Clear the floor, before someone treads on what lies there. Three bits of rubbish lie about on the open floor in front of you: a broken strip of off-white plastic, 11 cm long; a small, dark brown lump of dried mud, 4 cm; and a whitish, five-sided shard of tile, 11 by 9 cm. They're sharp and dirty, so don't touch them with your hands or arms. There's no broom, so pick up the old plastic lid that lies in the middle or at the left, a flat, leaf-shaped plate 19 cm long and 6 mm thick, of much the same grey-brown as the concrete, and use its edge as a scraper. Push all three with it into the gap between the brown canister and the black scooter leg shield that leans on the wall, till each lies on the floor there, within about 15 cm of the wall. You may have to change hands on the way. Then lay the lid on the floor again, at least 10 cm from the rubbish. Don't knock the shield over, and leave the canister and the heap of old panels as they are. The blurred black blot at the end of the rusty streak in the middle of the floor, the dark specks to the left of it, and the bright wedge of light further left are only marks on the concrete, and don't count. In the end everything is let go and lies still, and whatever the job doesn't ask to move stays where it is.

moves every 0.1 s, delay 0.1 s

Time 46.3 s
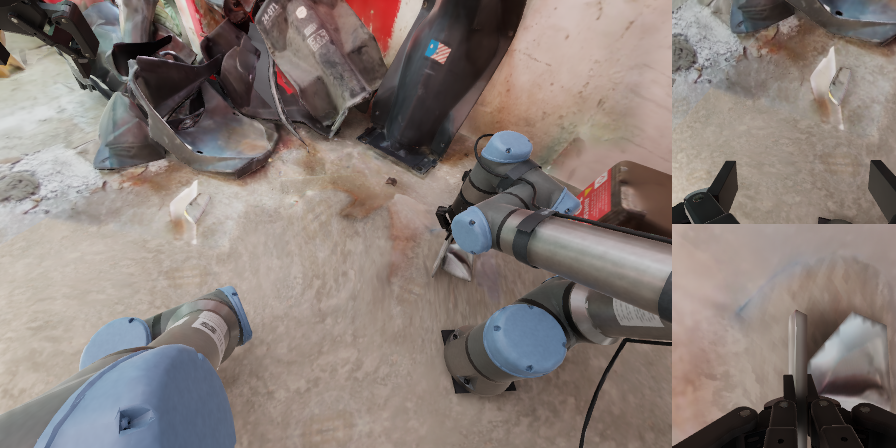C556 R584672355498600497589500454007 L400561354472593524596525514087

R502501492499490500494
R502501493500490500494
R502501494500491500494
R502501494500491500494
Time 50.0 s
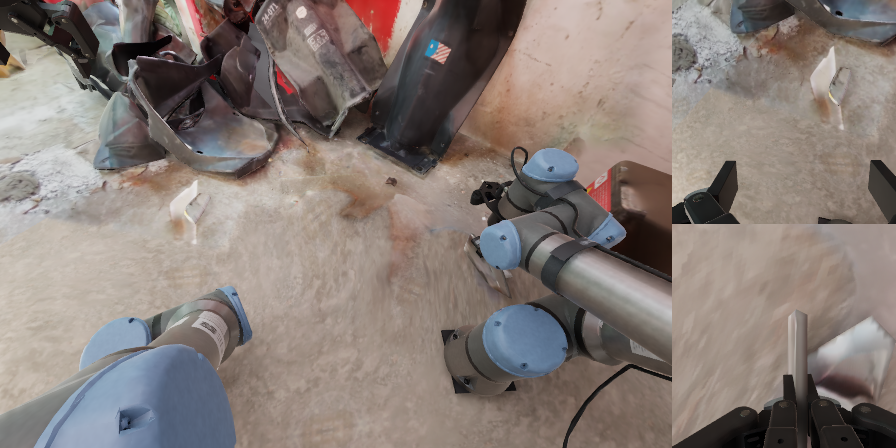C556 R604672344501600497591500542007 L400561354472593524596525514087

R516500502500485500494
R516499503500486500494
R515500503500486500494
R516499504500486500494
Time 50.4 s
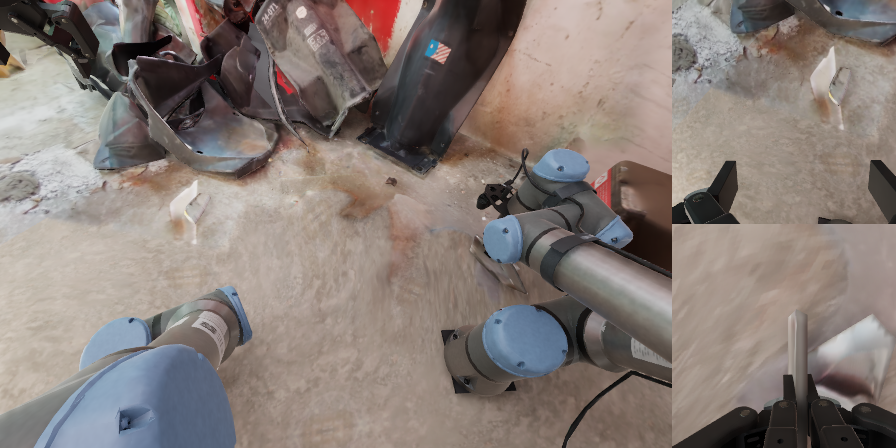C556 R609672345502600497581500558007 L400561354472593524596525514087

R515500505500485500494
R515499506500485500494
R515500507500485500494
R515499507500486500494
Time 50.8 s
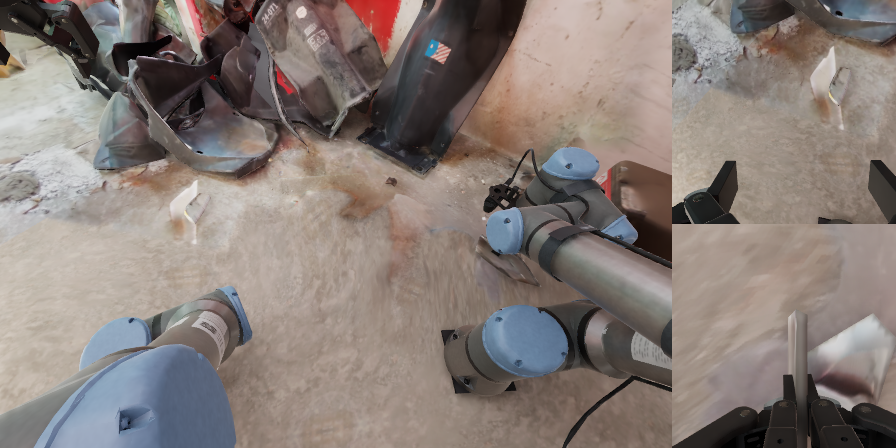C556 R615672346502600497569500573007 L400561354472593524596525514087

R514500508500486500494
R514499509501486500494
R514500509501486500494
R514499509500486500494
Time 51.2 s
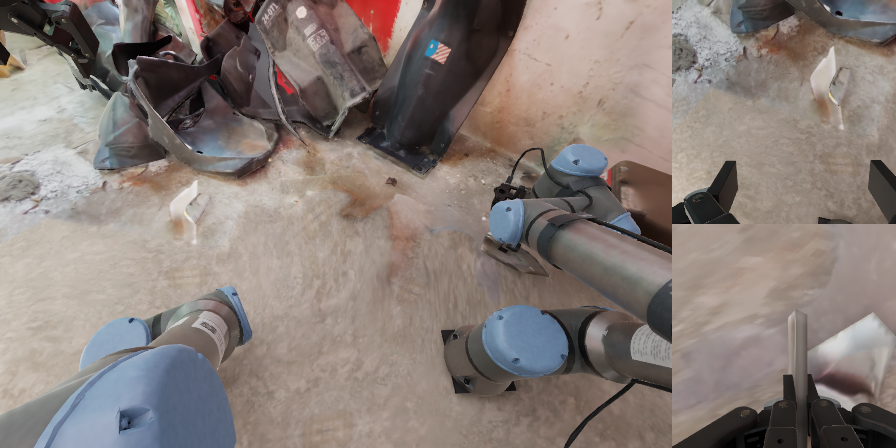C556 R620672349503600498555500584007 L400561354472593524596525514087

R513500510500485500494
R512499511500485500494
R512500512500485500494
R512499512500485500494
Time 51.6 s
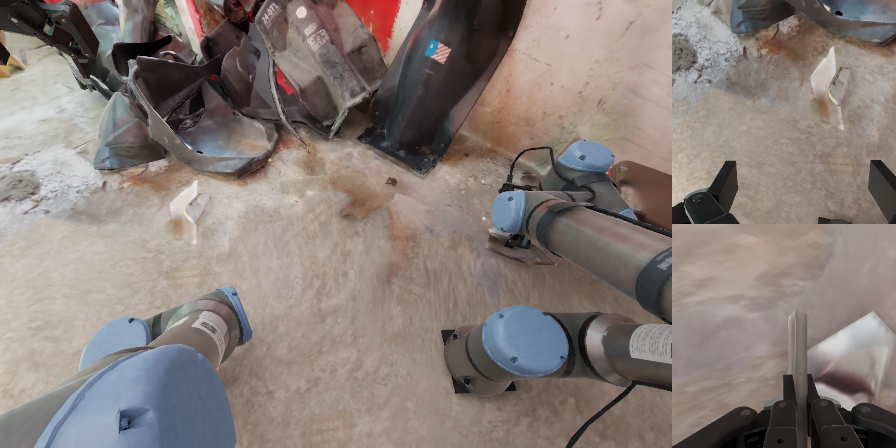C556 R624672352503600499538500593007 L400561354472593524596525514087

R511500512500486500494
R509499513501489500494
R507500515500493500494
R506500517500495500494
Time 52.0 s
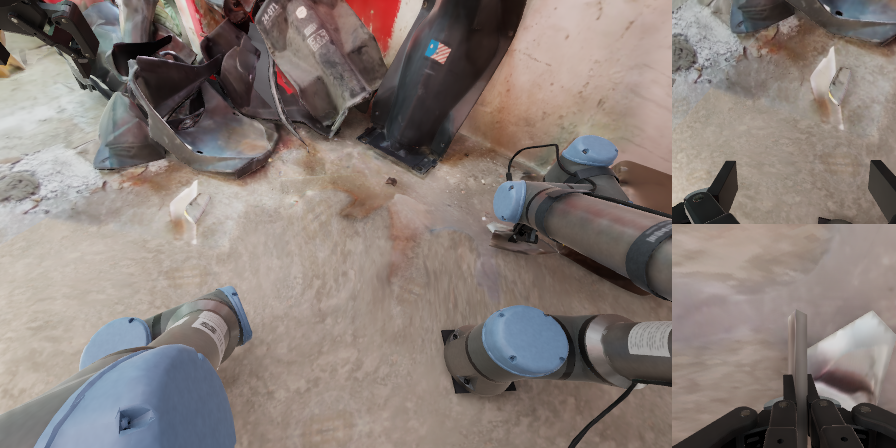C556 R628672357503600499522500597007 L400561354472593524596525514087

R505500517500495500494
R504499513501496500494
R503499512501500500494
R502500514500505500494
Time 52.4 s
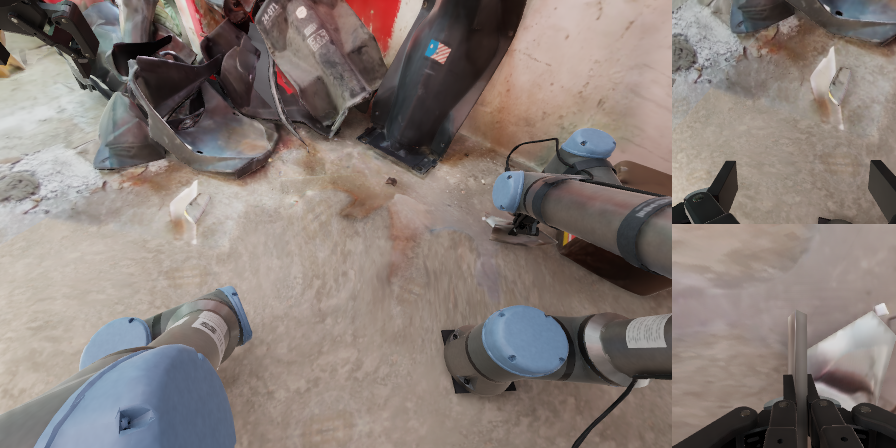C556 R629672362503600500517500599007 L400561354472593524596525514087

R501500517500507500494
R501500517500508500494
R500500517500507500494
R500500517500507500494
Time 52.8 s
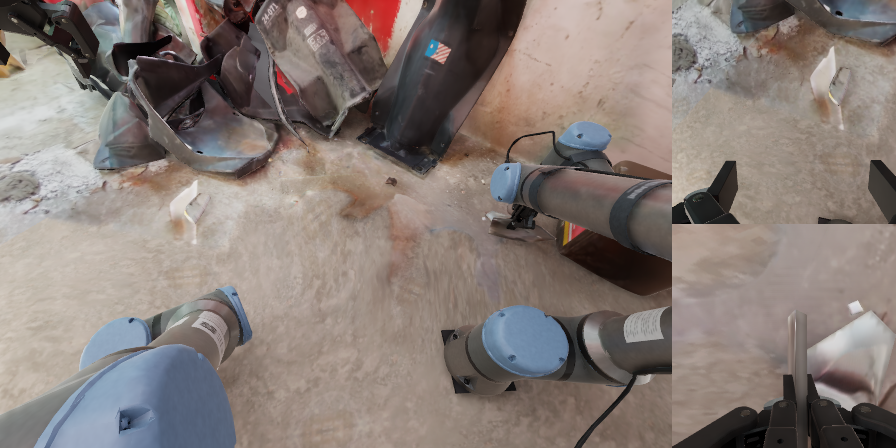C556 R630672367503600499525500597007 L400561354472593524596525514087

R501500517500507500494
R502499517500508500494
R503499518500508500494
R503500517500508500494
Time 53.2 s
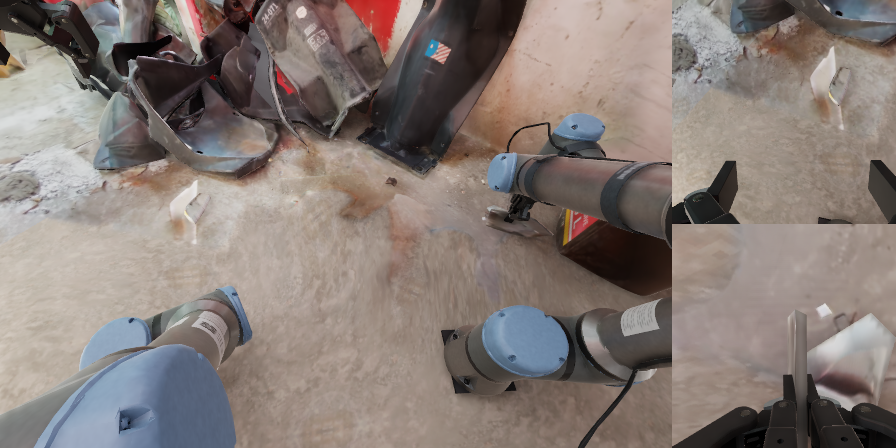C556 R630672374503600499534500594007 L400561354472593524596525514087

R503501516500507500494
R503500516500507500494
R504500516500507500494
R505500516500508500494
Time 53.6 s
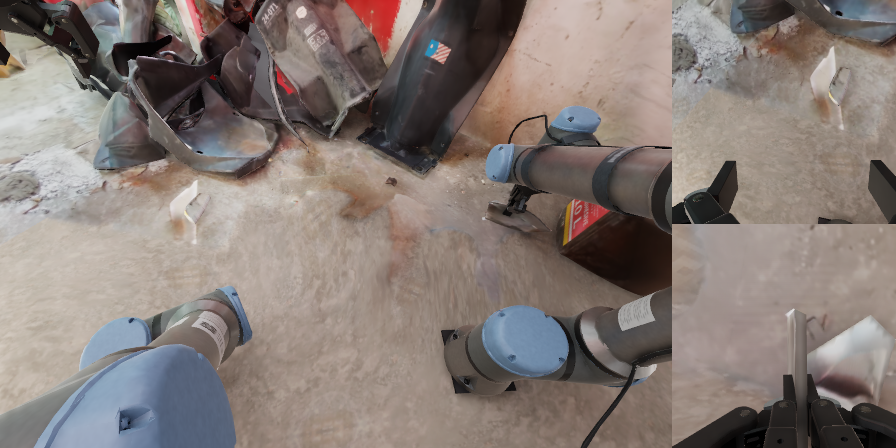C556 R631672379503600498542500591007 L400561354472593524596525514087

R506500516500508500494
R506500516500508500494
R505500515500507500494
R505500515500507500494
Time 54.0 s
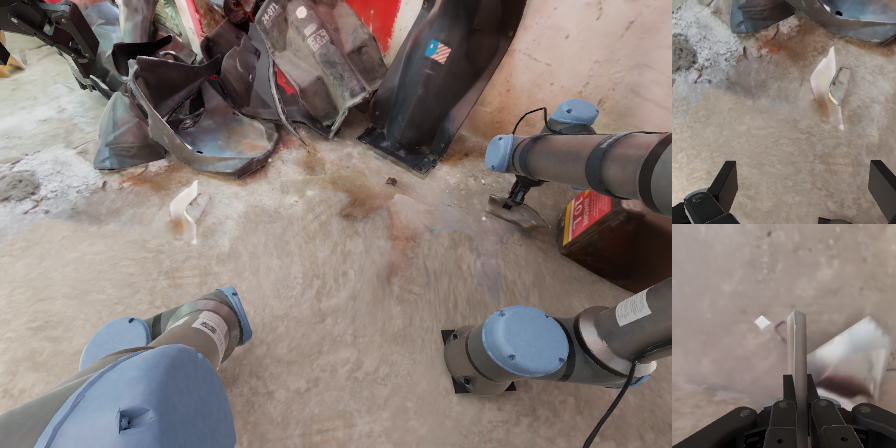C556 R633672385503600498551500586007 L400561354472593524596525514087

R506500515500507500494
R507500515500508500494
R507500515500508500494
R508500515500508500494
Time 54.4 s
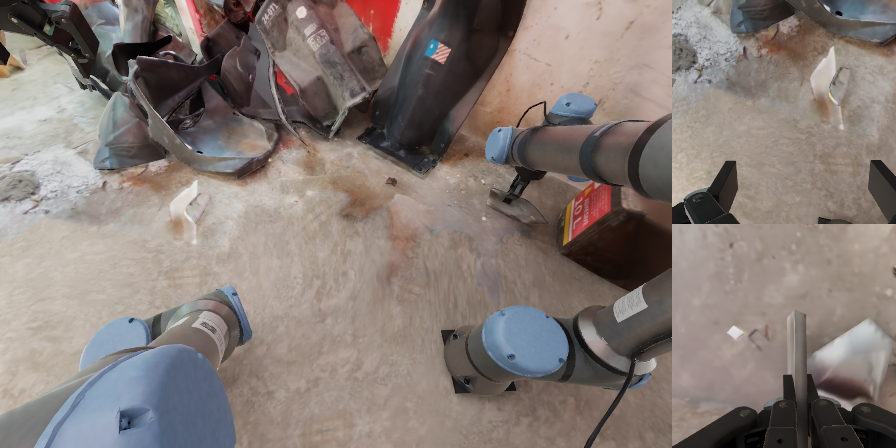C556 R635672391503600498559500581007 L400561354472593524596525514087

R508501515500507500494
R508501514500507500494
R508500514500507500494
R509500514500508500494
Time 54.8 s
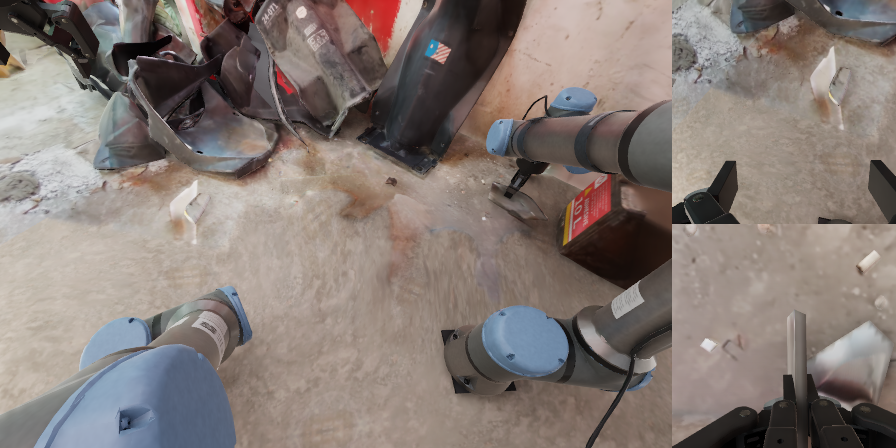C556 R638672396503600498566500575007 L400561354472593524596525514087

R509500514500508500494
R509501514500507500494
R509500514500507500494
R510500513500507501494
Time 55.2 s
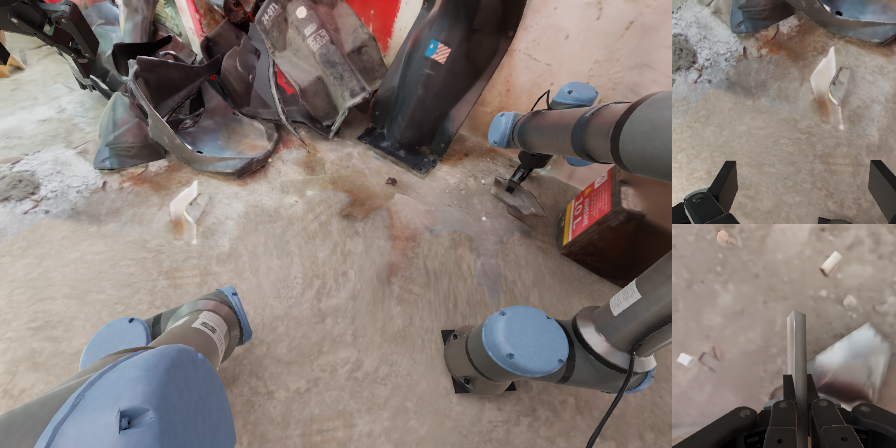C556 R641672401503600498572500569007 L400561354472593524596525514087

R511500512500507501494
R512501512500506500494
R512501512500505500494
R512500512500505500494
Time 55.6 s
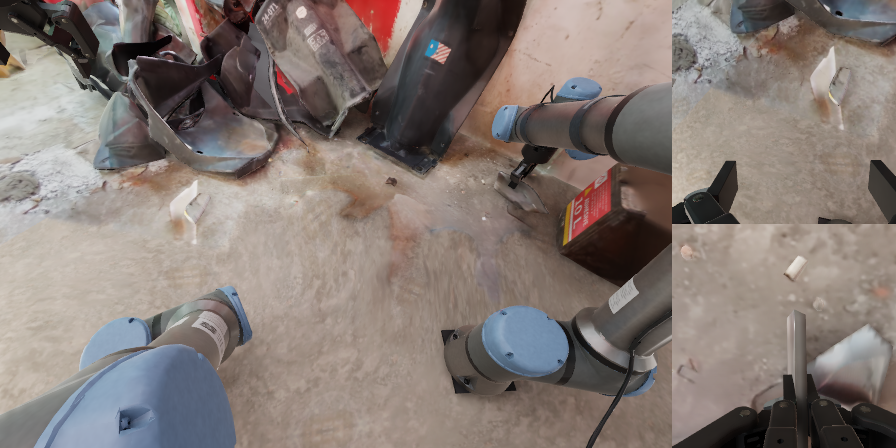C556 R645672406502600497578500563007 L400561354472593524596525514087

R512500511500505500494
R512500511500505500494
R511501509500504500494
R512501509501502498494
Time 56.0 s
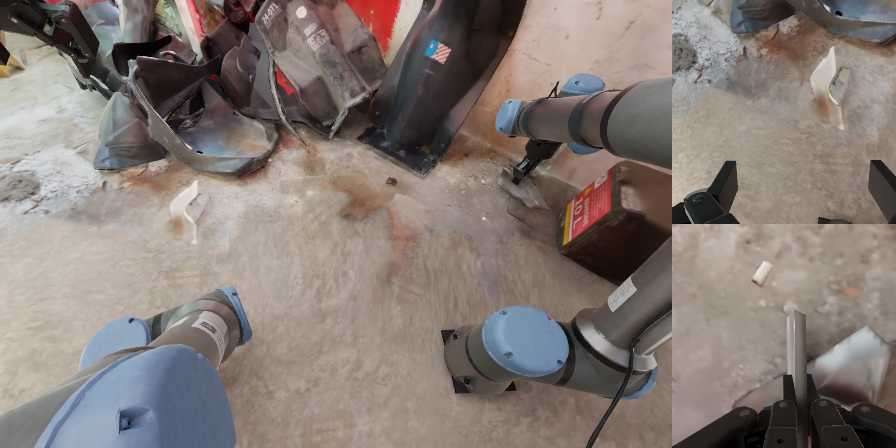C556 R649672410502600497581500558007 L400561354472593524596525514087

R512501509502501497494
R515500510503500496494
R515500510503500496494
R515501510503500495494
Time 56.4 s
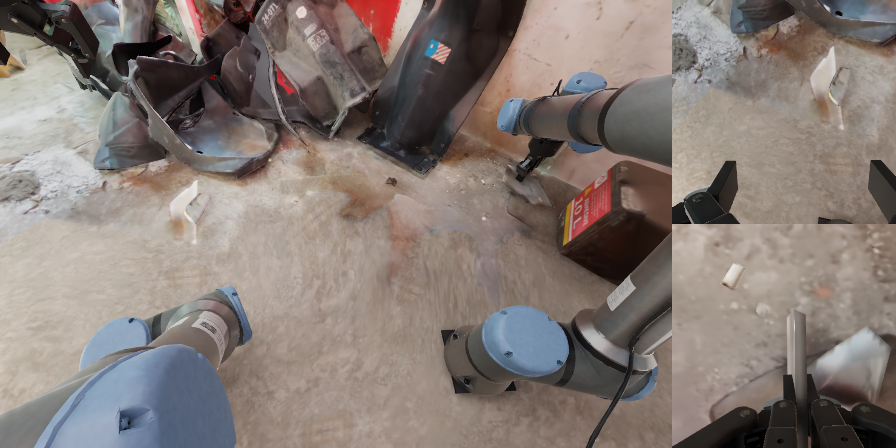C556 R653672413506600500582495557007 L400561354472593524596525514087

R515501511503500495494
R515501510503500496494
R510500507502500497494
R503500502
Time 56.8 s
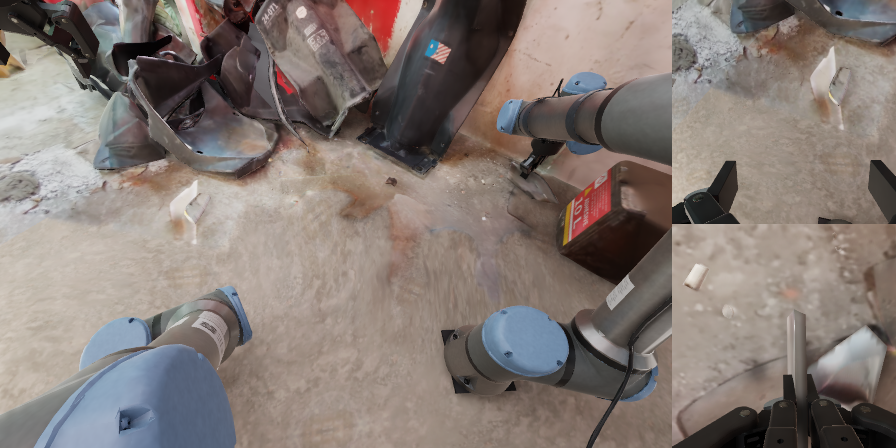C556 R658672416511599503581489557007 L400561354472593524596525514087

R498500499
R496495498
R497488498
R497483498
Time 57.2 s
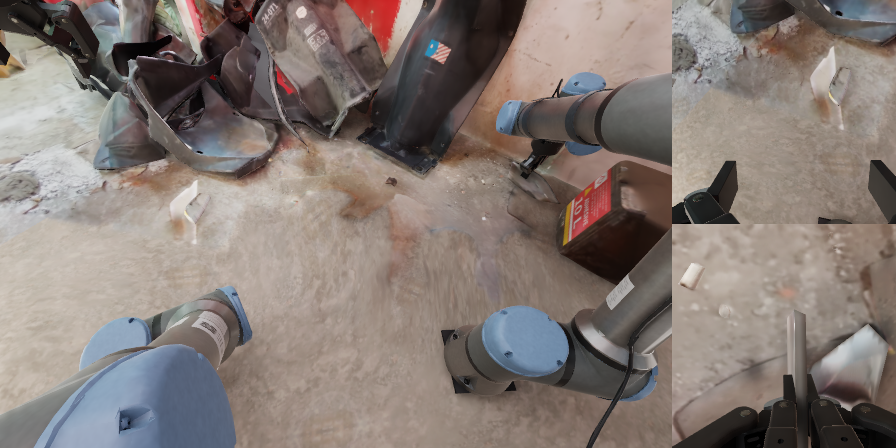C556 R658672416512599504581488557007 L400561354472593524596525514087

R497482498
R496483498
R496483498
R497483499
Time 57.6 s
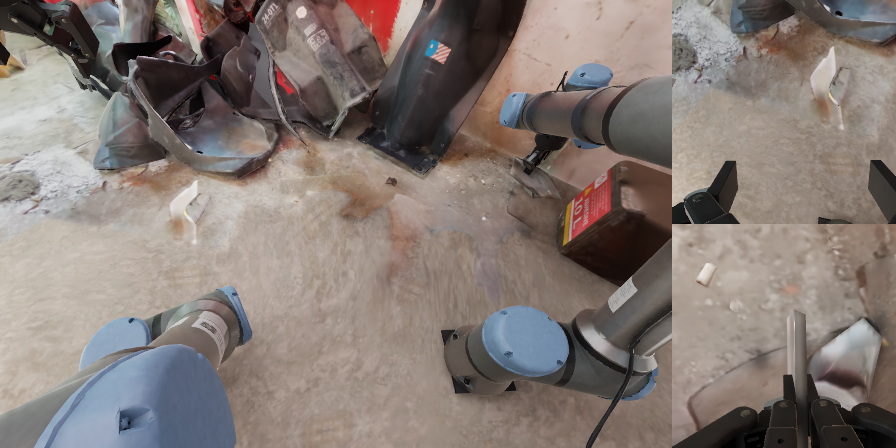C556 R657666415512599504581488557007 L400561354472593524596525514087

R497483499
R498488500
R499494500
hold
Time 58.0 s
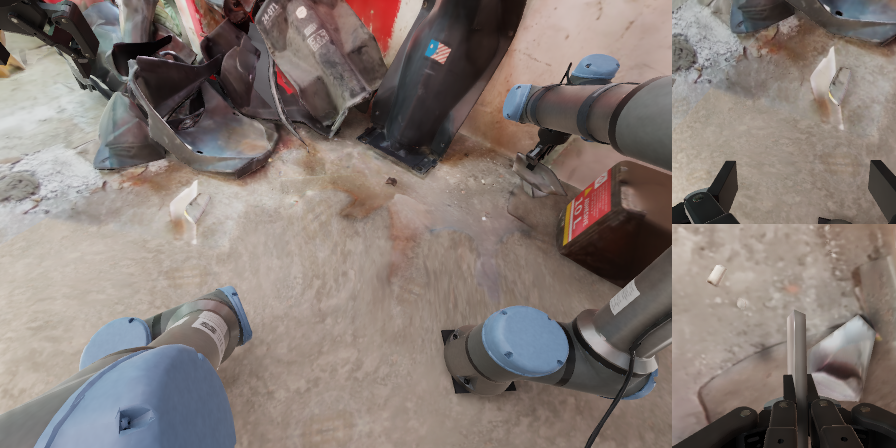C556 R656661414512599504581488557007 L400561354472593524596525514087

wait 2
R496497500
R484492500501501501494
R465486499502503501494
R447480496502504501494
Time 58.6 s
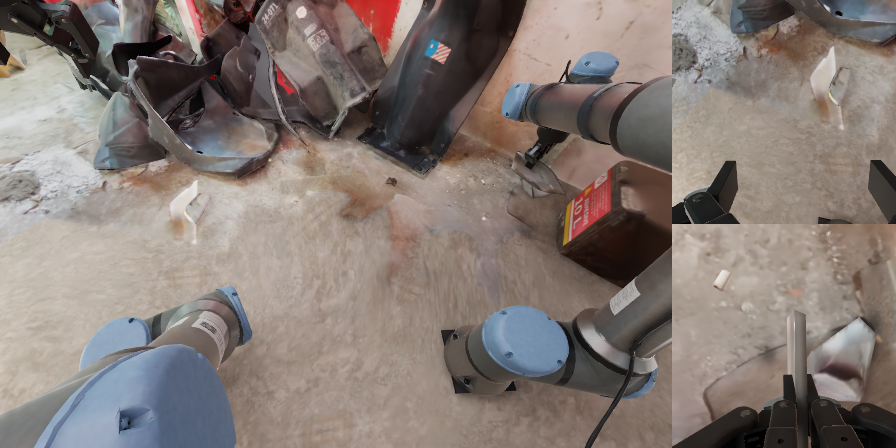C556 R653659414512599504582488556007 L400561354472593524596525514087

R433475492503505501494
R424472486503506502494
R418471478504507503494
R415472471503507503494
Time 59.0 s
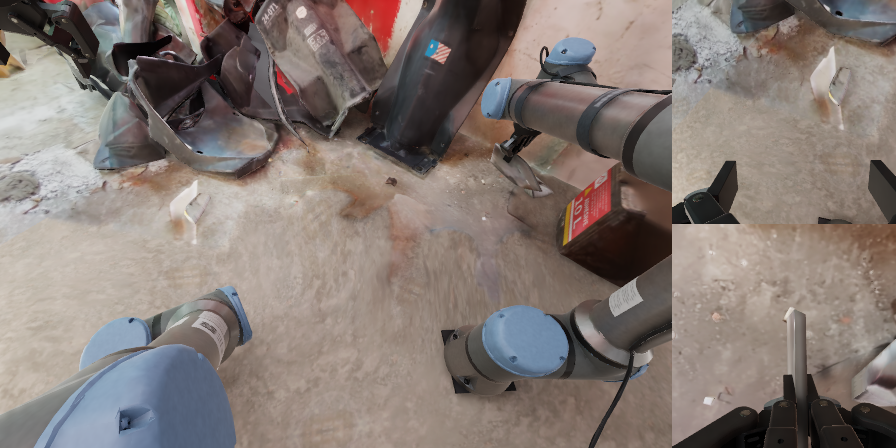C556 R628650411511599507586487550007 L400561354472593524596525514087

R416474463503507503494
R420477458503508504494
R428480452503508504494
R436485450502508504494
